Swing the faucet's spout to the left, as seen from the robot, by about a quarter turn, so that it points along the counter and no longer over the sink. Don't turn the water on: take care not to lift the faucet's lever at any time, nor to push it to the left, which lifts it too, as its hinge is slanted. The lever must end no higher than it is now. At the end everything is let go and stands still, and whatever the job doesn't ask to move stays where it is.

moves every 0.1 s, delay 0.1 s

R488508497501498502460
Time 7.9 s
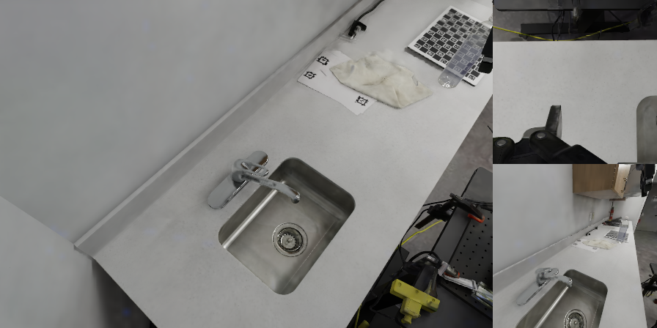C559 R627615378513595471434487426088e683542297

R476516495503496504460
R464524492504494507460
R458528490505493508460
R457529489505493509460
R467523491504494508460
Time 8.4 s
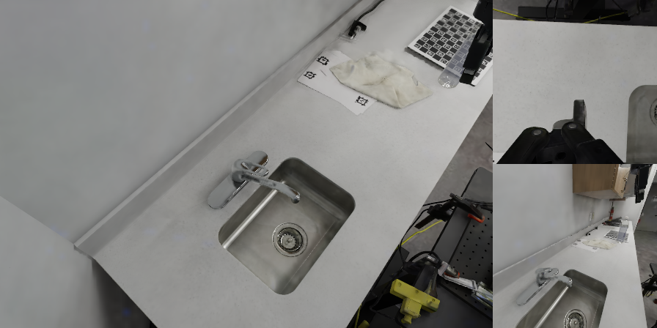C559 R618622376510596476438487422052e682542297

R467522491504494508460
R466523492504494509462
R461525491504493509470
R468521492503494508480
R467522491503494508489
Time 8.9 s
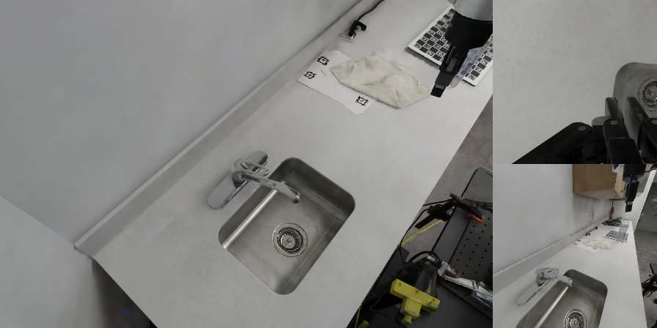C559 R605631373504598482445487417006e681542296

R465524492504493508500
R461526491504492509500
R467522492503493508500
R467523492503493508500
R465524492504493508500
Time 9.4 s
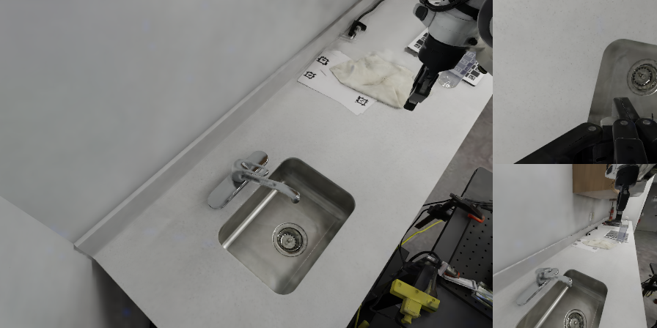C559 R592639370497599486453487413000e678542297

R461526491504493509500
R467522492504494507500
R467523491504494508500
R465524492504493508500
R462527491504492509500
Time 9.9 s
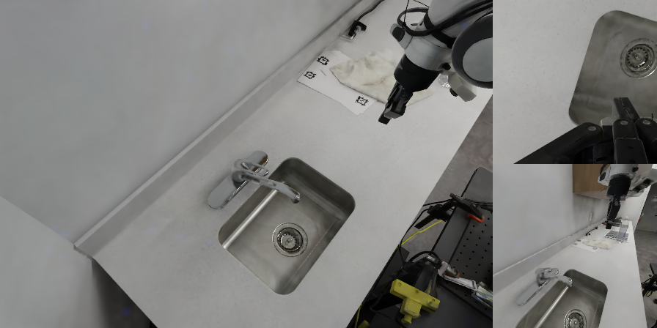C559 R580648367490599491460488409000e674543299

R469523492503493507500
R468524492503493507500
R466525492504493508500
R462527491504493509500
R468523491503494508500
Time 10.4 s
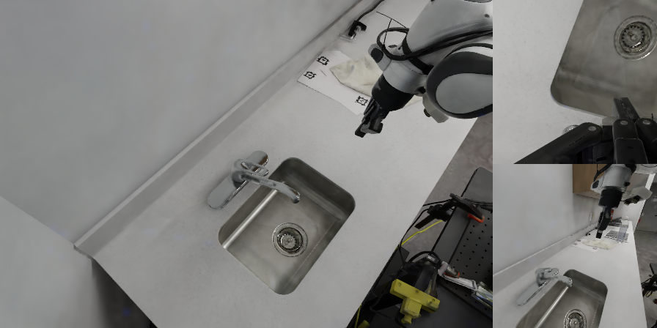C559 R568657364483598495469490406000e667544302

R468525491504494507500
R467526491504493508500
R464528490505492509500
R470524492504493507500
R470526492504494507500
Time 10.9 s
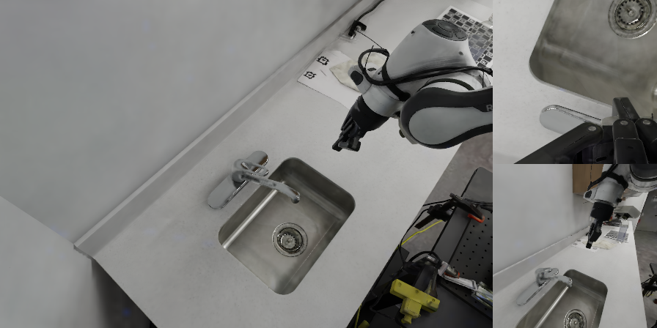C559 R556667360474597498477492403000e659546305

R468527491504493508500
R465529490505493508500
R470525492504494507500
R473524492504494506500
R476520494504495506500
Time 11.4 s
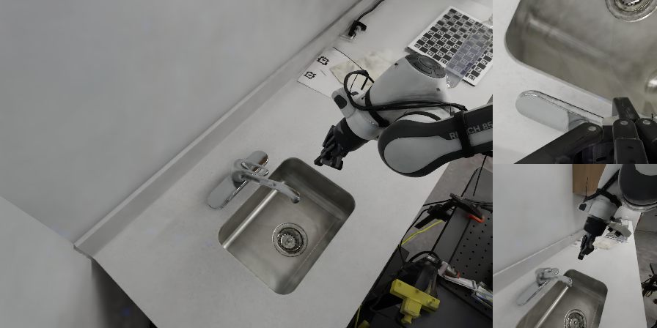C559 R547677355467594500485495401000e650550308

R478517496504495506500
R480515497503496505500
R483512499503497504500
R485509501502497504500
R487507502502498504500
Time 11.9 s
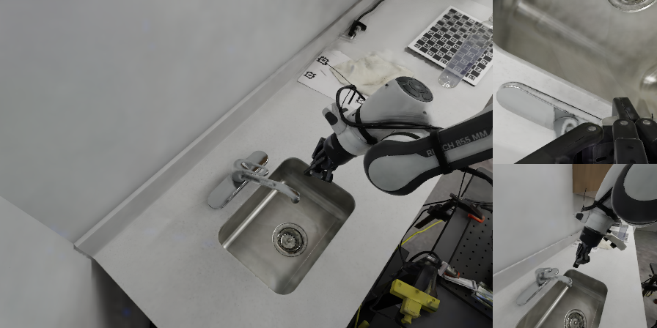C559 R541684352463593502490498401000e644553310

R488506502502498504500
R489506502502498503500
R489506502502498503500
R490505502502498503500
R492503503501499503500
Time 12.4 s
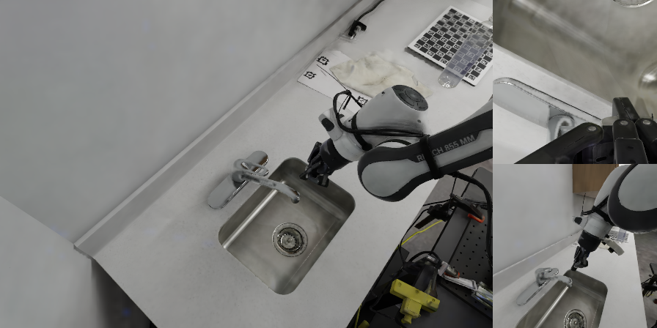C559 R539687351461592502492499400000e641555311

R493501504
R494499505
R494498505
R495498505
R495498504
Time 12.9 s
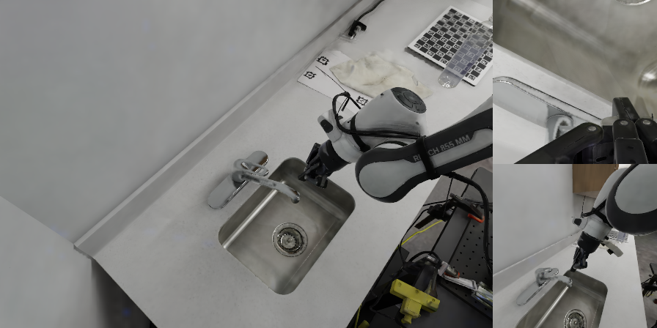C559 R538687351460592502492499400000e640556312

R496499504
R497500503
R498501501
hold
hold
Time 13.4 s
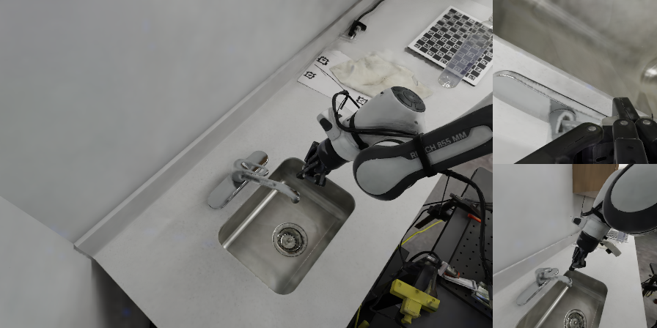C559 R537687352459591502492499400000e640556313

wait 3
R497505495
R494510490
R488514482
R484517476
R477513469
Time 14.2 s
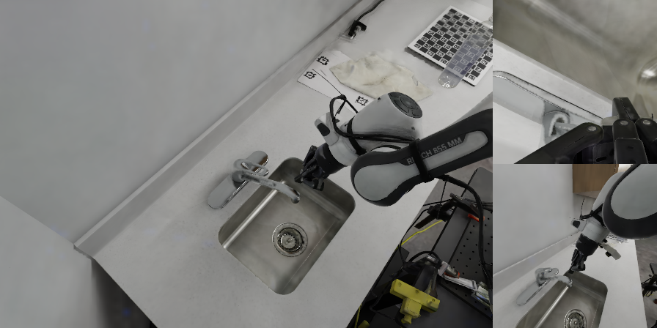C559 R535689349459591502494499400000e638557312

R472508465
R468504465
R464501466
R468500472
R465501475
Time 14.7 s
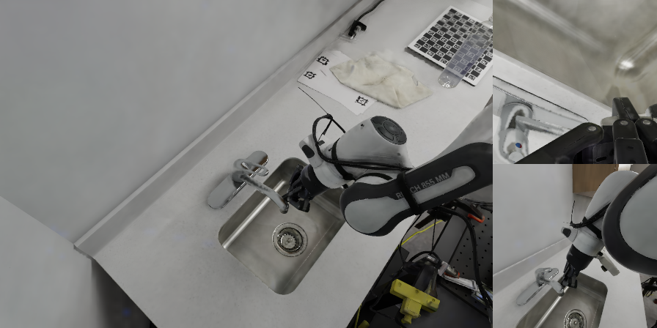C559 R524692335458591502494499400000e631561307

R462501478
R465501482
R461501483
R458501485
R461501488
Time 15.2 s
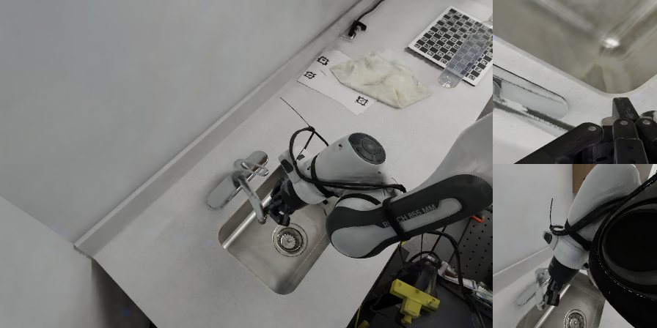C559 R513692328457590503493500400000e625565302

R458501491
R454501493
R458501496
R455501499
R453502502501501497500
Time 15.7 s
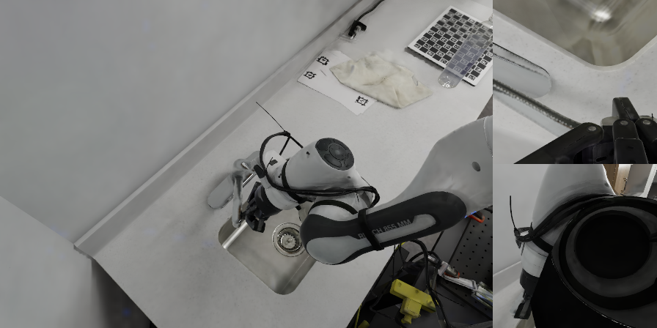C559 R498692324457590502493499400000e618572299

R457501504501501497500
R457501507501501497500
R460501510
R463501511502501498500
R467501511502501498500
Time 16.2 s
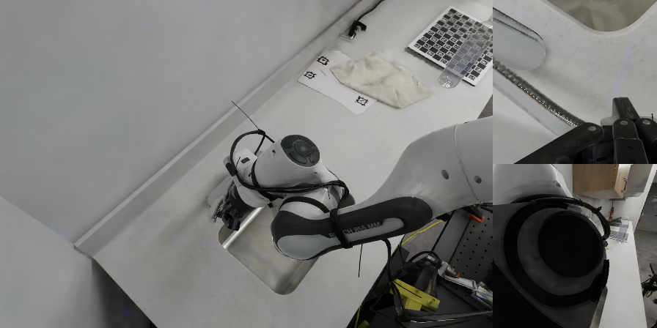C559 R484692326457590501494498400000e611581299

R473501510502501498500
R478501510502501497500
R482500511501502497500
R486499511501502497500
R488499511502502497500
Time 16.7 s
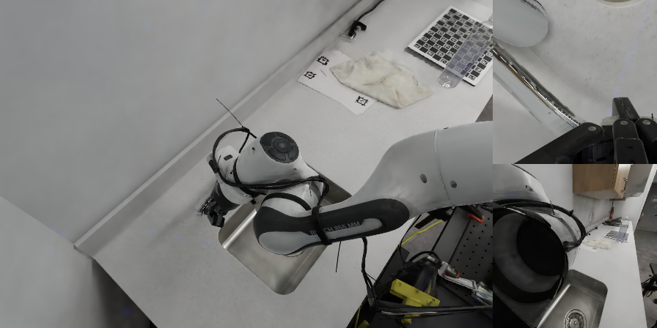C559 R476693328457590501494498400000e607589300

R489499510502501497500
R490499510502501497500
R491499509502502497500
R494499508502502497500
R497499506502502497500
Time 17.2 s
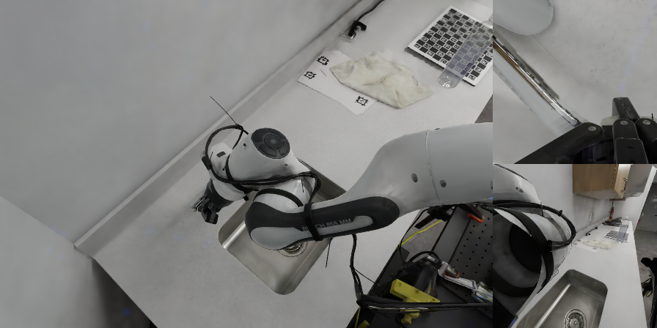C559 R472693330457590501494498400000e606593301

R499499505502502497500
R500499505502502497500
R501498505502501497500
R501498505501501497500
R501499504
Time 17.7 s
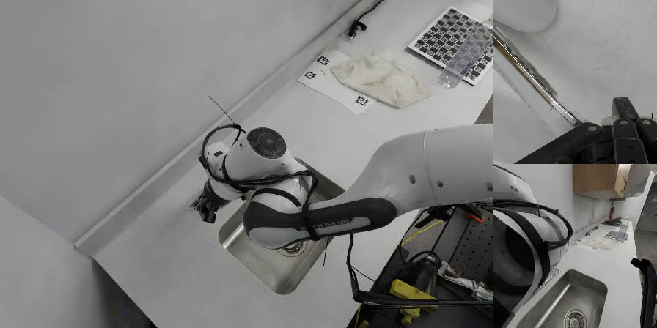C559 R471693330458591502493499400000e605594301

R500499502
hold
hold
R509495493
R517489486
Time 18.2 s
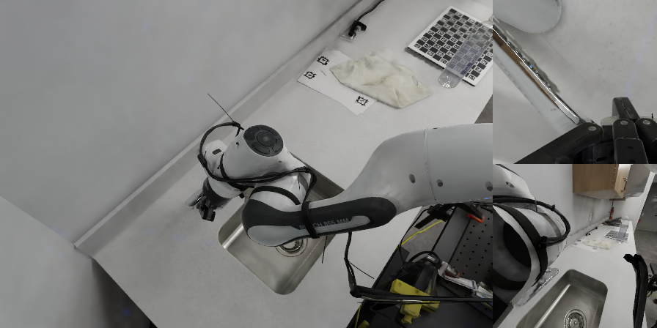C559 R471692331459591502493499400000e605594301

R527475477500500500540
R538462470500500500540
R543448468500500500540
R547441469500500500540
R545443474499500500540
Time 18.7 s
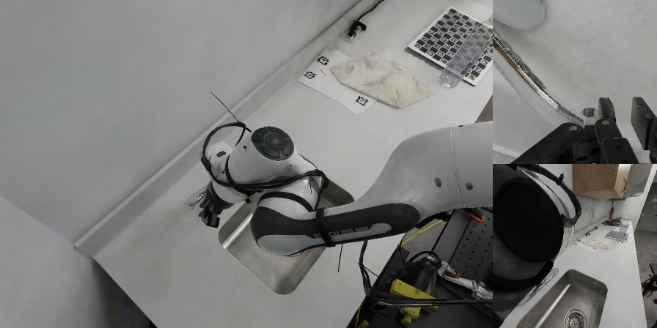C559 R475683325459591503493500400024e609585297

R544449478499500500540
R537468485499500499540
R531485489499500498540
R525498492499500498533
R521504493499499498524
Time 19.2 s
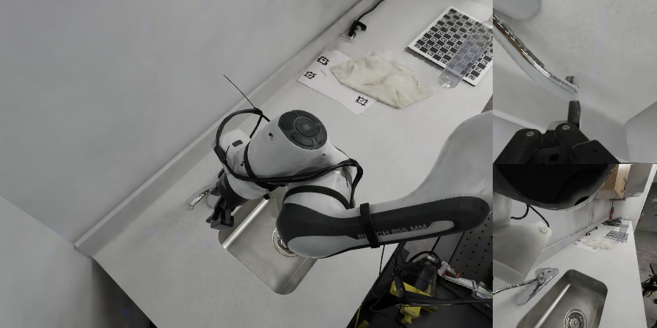C559 R482666320458591504492500400072e619571293

R517504493499499498515
R515501493499499499507
R513500493
R511500495
R507501497
